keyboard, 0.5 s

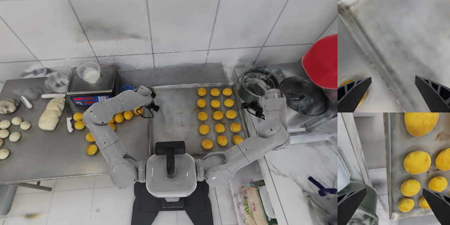R 521 1066 629, -15 93 33, -99 -15 -4, 89. L -146 1109 659, 12 96 25, 84 3 -54, 83. Camera 1200, -2 87 49, 100 2 0

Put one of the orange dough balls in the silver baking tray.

L> a91 f19 w13 k1 q9 l1
